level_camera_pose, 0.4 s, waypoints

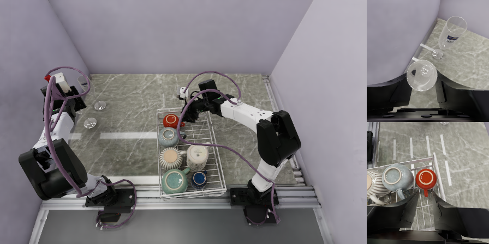R 2 709 458, -86 51 8, 10 2 99, 36. L -488 665 492, -39 51 76, 89 0 46, 52. Camera 854, 1 86 51, 100 -1 0
R501677365414551508510502599036 L378666373461551576589500546052

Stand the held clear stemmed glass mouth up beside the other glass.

R500688365414550506508502600035 L378671373462552577590500544011
